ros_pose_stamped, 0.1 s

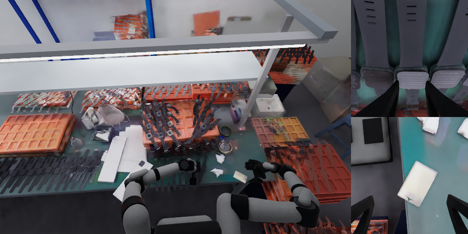R 331 -437 102, 4 49 -87, 100 -8 0, 89. L 424 -92 27, 33 -1 -94, 7 100 2, 32. Camera -47 31 1179, 63 -3 -78, -6 -100 -1
right_pose: {position: {x: 0.3308, y: -0.4365, z: 0.1017}, orientation: {x: -0.710, y: -0.656, z: -0.188, w: 0.172}}
right_gripper: {position: 0.0892}
left_pose: {position: {x: 0.4238, y: -0.0923, z: 0.0267}, orientation: {x: 0.035, y: 0.985, z: 0.002, w: 0.170}}
left_gripper: {position: 0.0323}

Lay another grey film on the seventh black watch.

right_pose: {position: {x: 0.3310, y: -0.4367, z: 0.1019}, orientation: {x: -0.710, y: -0.657, z: -0.189, w: 0.172}}
left_pose: {position: {x: 0.4260, y: -0.0933, z: 0.0290}, orientation: {x: 0.033, y: 0.984, z: 0.001, w: 0.174}}
left_gripper: {position: 0.0260}
